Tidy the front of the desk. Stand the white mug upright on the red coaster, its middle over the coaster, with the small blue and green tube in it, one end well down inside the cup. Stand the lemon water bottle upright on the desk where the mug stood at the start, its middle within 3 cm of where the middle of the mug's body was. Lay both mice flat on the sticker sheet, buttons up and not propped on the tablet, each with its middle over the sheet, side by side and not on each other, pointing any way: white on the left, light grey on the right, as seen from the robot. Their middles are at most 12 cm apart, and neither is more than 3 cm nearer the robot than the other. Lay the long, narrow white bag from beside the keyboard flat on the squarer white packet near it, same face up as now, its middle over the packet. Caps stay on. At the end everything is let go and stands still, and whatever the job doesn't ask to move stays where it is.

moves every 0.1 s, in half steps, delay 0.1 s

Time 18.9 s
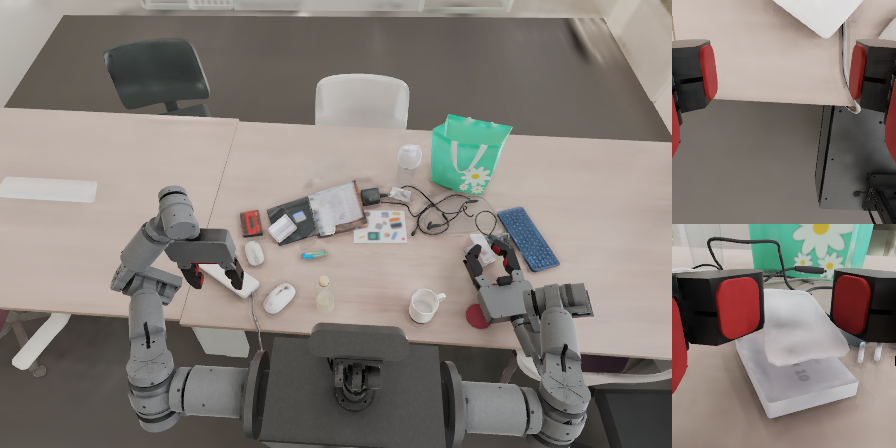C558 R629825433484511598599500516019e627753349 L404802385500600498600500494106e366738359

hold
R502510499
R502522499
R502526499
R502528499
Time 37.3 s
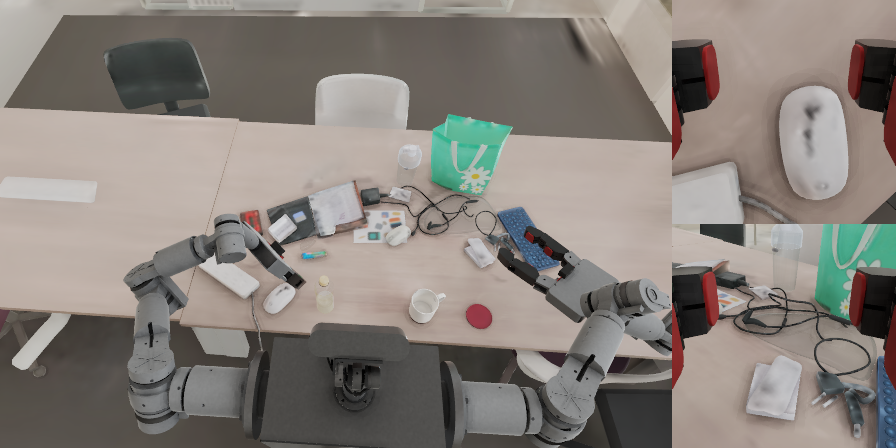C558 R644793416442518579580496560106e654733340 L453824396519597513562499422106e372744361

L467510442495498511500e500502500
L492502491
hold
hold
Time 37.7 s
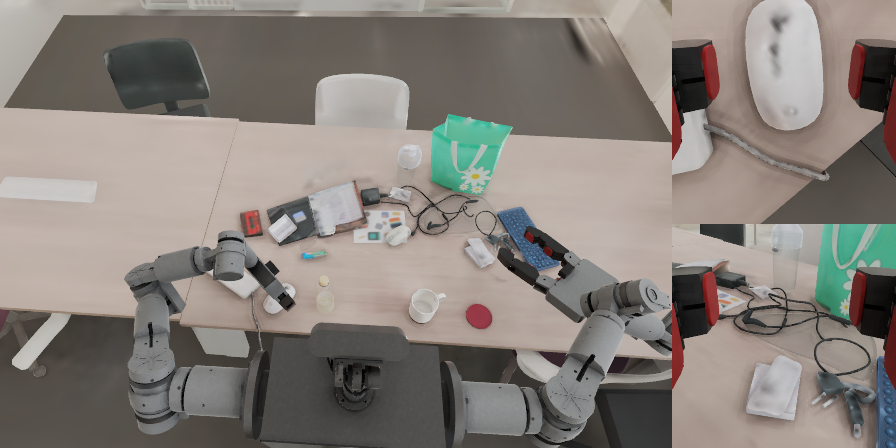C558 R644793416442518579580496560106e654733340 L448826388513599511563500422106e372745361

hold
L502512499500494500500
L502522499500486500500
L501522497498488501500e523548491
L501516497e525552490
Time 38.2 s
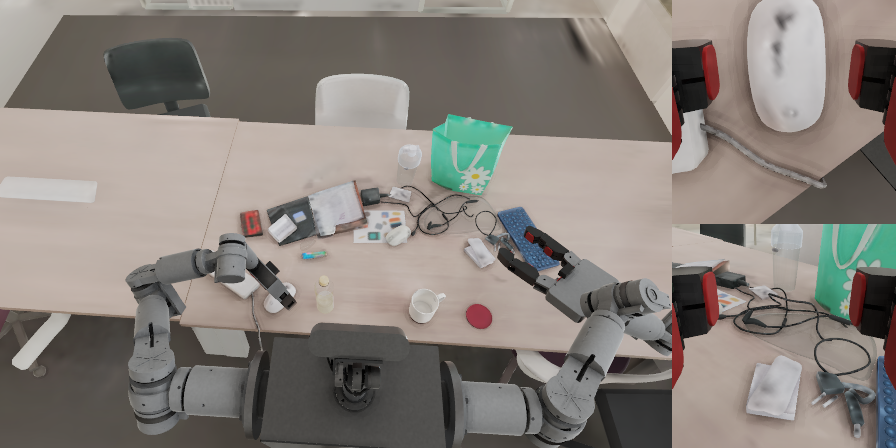C558 R644793416442518579580496560106e654733340 L448829388513599511568500427106e373748361

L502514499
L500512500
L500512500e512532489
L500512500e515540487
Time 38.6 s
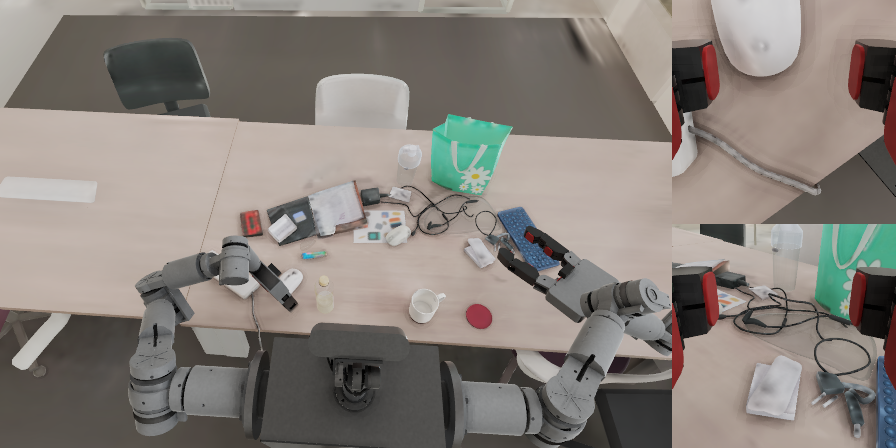C558 R644793416442518579580496560106e654733340 L448832388512599511568500427106e377754359

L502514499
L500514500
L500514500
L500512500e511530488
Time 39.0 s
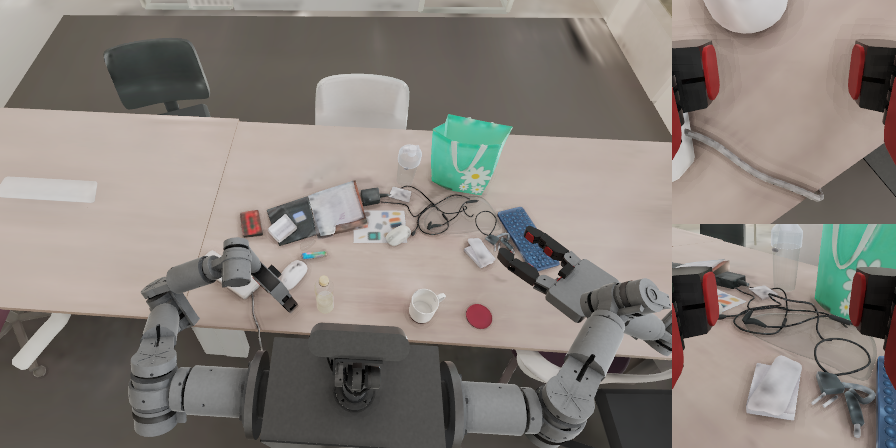C558 R644793416442518579580496560106e654733340 L448834388512599511569500427106e379759358

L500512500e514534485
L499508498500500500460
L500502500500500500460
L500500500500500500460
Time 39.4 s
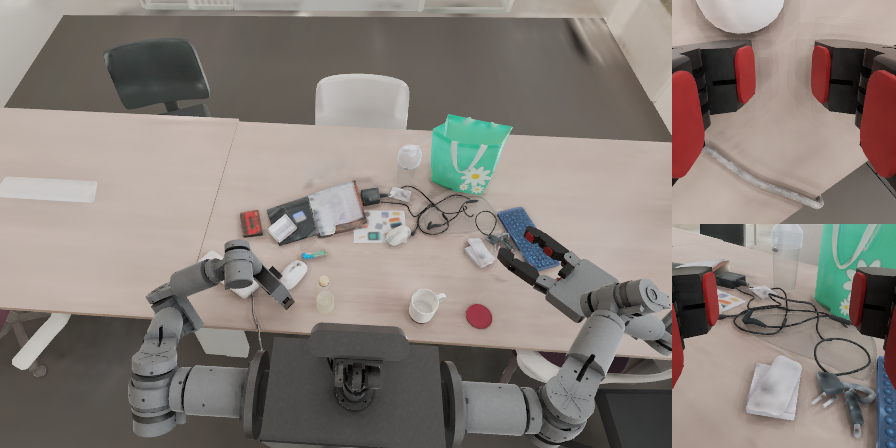C558 R644793416442518579580496560106e654733340 L449836388513599511568500427070e380763356

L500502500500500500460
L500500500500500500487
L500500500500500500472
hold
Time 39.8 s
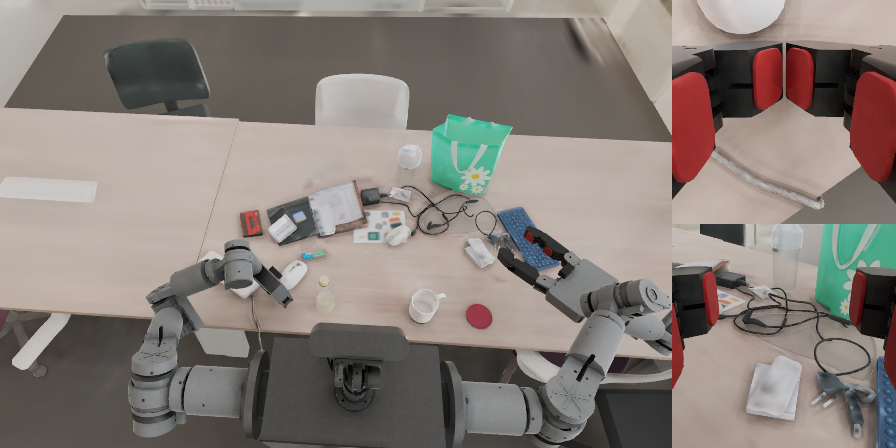C558 R644793416442518579580496560106e654733340 L449836388513599511568500427002e380763356

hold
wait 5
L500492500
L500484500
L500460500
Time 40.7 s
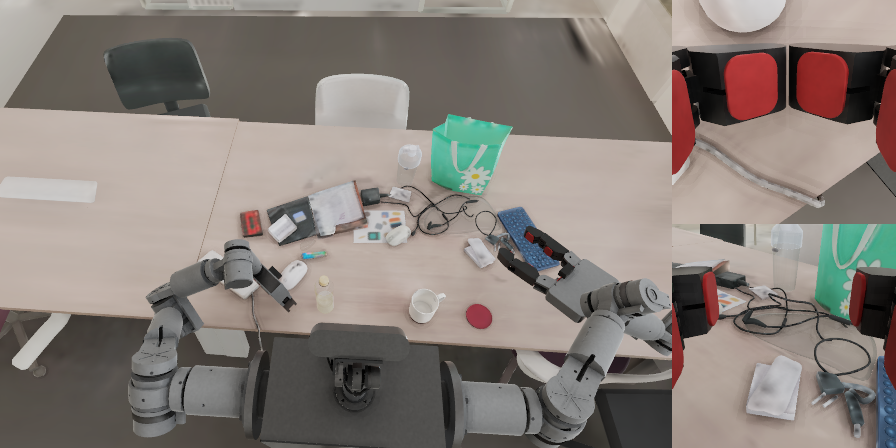C558 R644793416442518579580496560106e654733340 L448835388512599511568500427001e381761357

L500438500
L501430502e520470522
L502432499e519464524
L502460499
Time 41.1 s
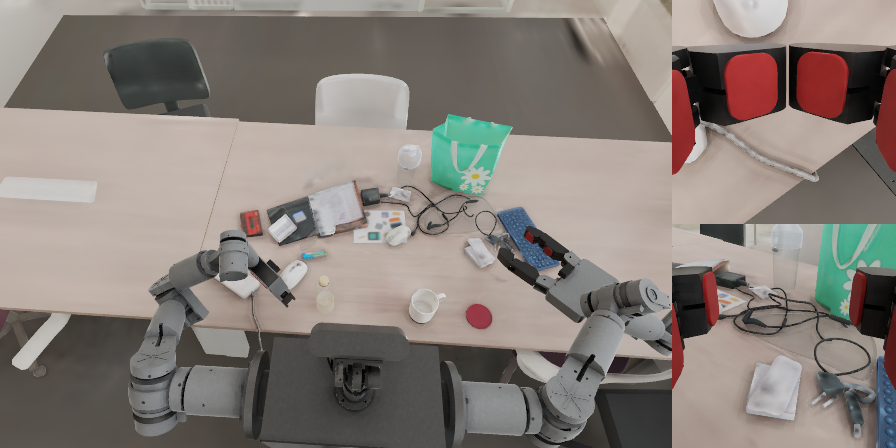C558 R644793416442518579580496560106e654733340 L449822387513599511568500427001e383756361

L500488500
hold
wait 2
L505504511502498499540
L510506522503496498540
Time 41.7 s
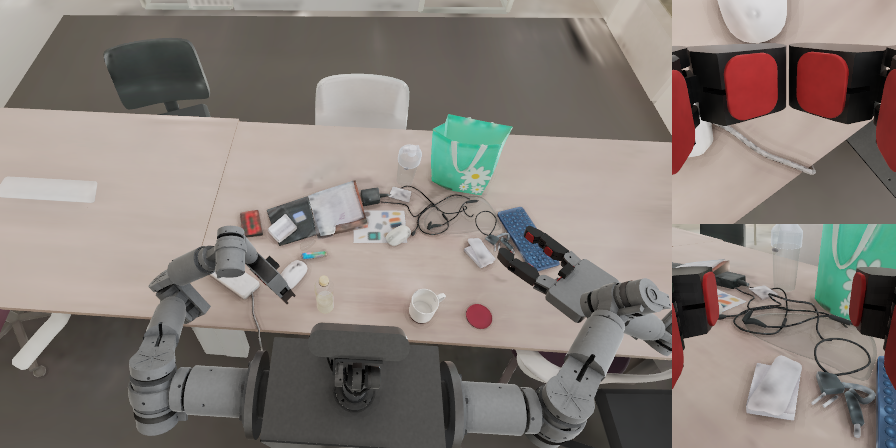C558 R644793416442518579580496560106e654733340 L448820389513598512569500427002e384754362

L511506526505494497540
L507504517502496496540
L506504515502496496540
L509506520503494498534
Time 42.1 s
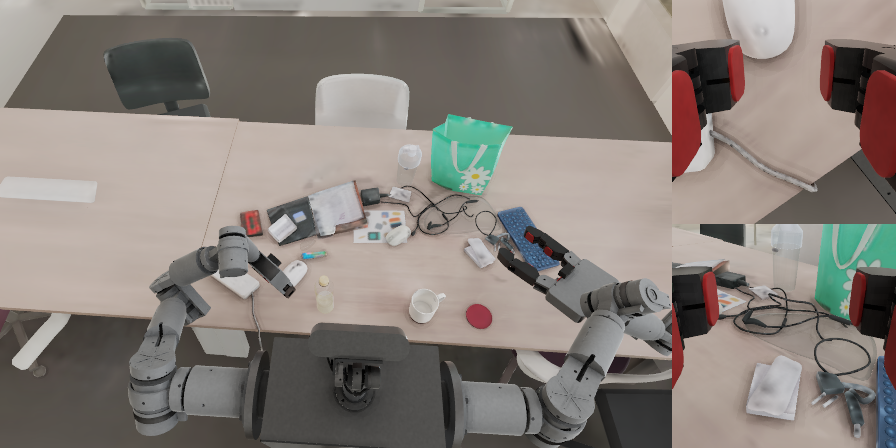C558 R644793416442518579580496560106e654733340 L451821392515598514571500430081e384755362

L513506525503494498530
L507504517502496499511
L509504516503496498500
L511506519503496498500
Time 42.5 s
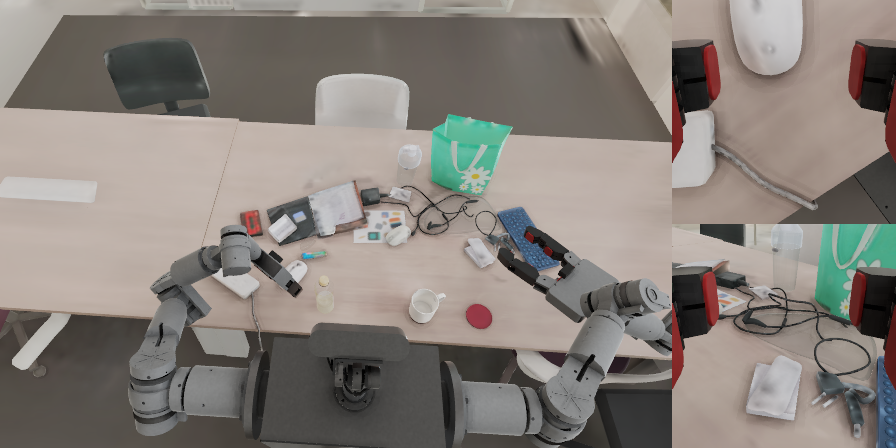C558 R644793416442518579580496560106e654733340 L452822397515597517574500432106e384756361

L509506520503496498500
L507504517503496498500
L507504517502496496500
L507504514
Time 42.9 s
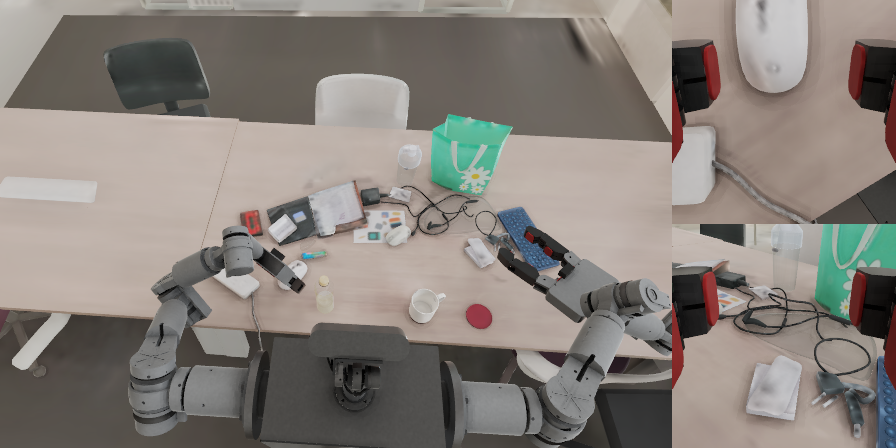C558 R644793416442518579580496560106e654733340 L454823400517597520576500434106e385757361

L507504514502496499500
L506504513e510512498
L506502513502498499500
L506502508502498499500
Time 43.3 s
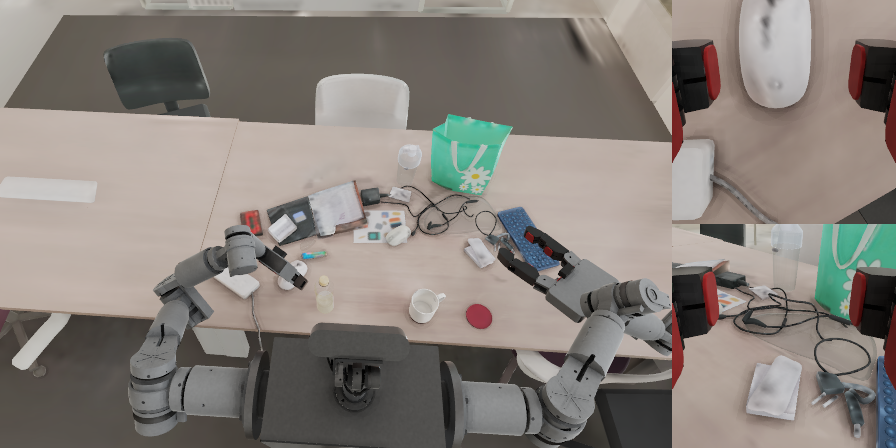C558 R644793416442518579580496560106e654733340 L456824403518596521577500436106e386758361

L503502508
L503502508502498499500
L503502508
L505502507
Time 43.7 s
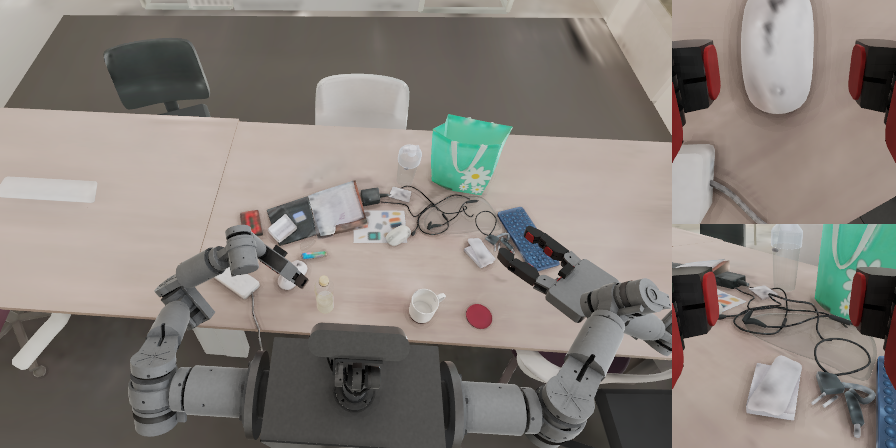C558 R644793416442518579580496560106e654733340 L456824405517596522578500437106e386759360

L505502507502498499500
L503500505
L502502506
L502502506
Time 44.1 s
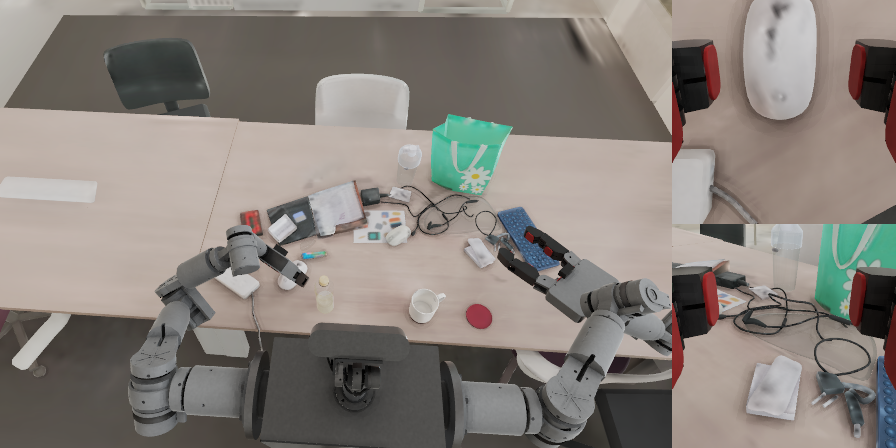C558 R644793416442518579580496560106e654733340 L456825406518596523579500438106e387760360

L503500505501498497500e507512495
L502500503e507512495
L502502503
L502500506
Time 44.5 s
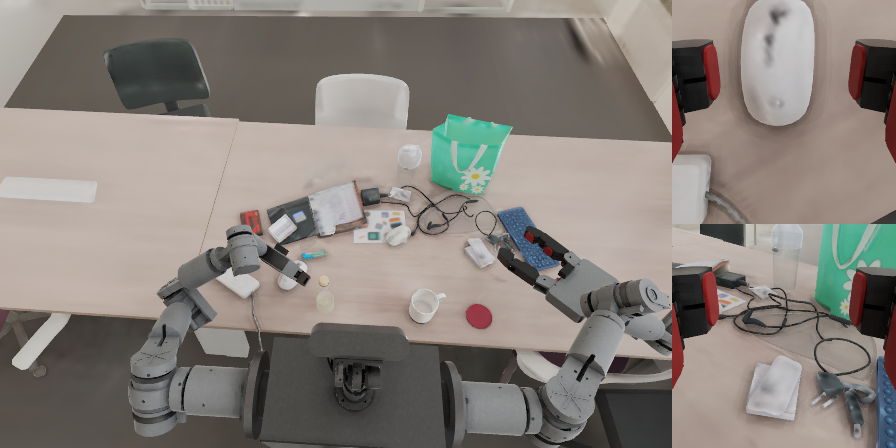C558 R644793416442518579580496560106e654733340 L457825407519596523579500439106e387761360

L503500505
L502502503502498499500
L501502504
L503500505
